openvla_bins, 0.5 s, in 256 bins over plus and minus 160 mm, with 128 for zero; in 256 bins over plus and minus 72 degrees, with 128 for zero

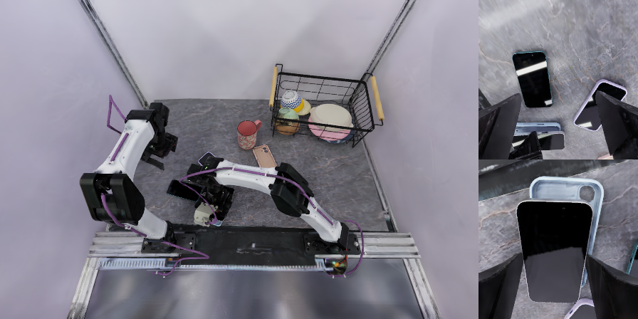R -78 181 833, -5 76 65, -95 -24 21, 71. L -288 -5 813, -31 38 87, 33 -81 48, 84. Camera 854, -3 -50 -87

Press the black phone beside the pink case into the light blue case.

126 132 134 128 128 129 93 128 128 128 128 128 128 255
